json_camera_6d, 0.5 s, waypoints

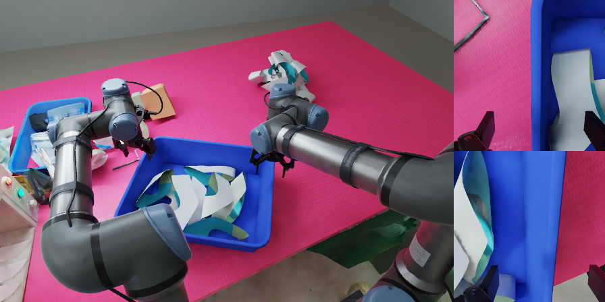R 153 84 962, -5 86 51, 99 12 -11, 87. L -331 24 1018, -1 68 74, 99 13 -11, 87. Camera 943, 0 -67 -74
{"right": {"position": [0.153, 0.084, 0.962], "rotation": [0.160, -0.498, 0.852, 0.986, 0.122, -0.114], "gripper": 0.087}, "left": {"position": [-0.331, 0.024, 1.018], "rotation": [0.168, -0.725, 0.668, 0.986, 0.128, -0.109], "gripper": 0.087}}

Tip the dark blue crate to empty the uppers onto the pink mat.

{"right": {"position": [0.155, 0.095, 0.975], "rotation": [0.154, -0.434, 0.888, 0.986, 0.123, -0.112], "gripper": 0.045}, "left": {"position": [-0.329, 0.034, 1.031], "rotation": [0.168, -0.673, 0.720, 0.986, 0.130, -0.109], "gripper": 0.046}}
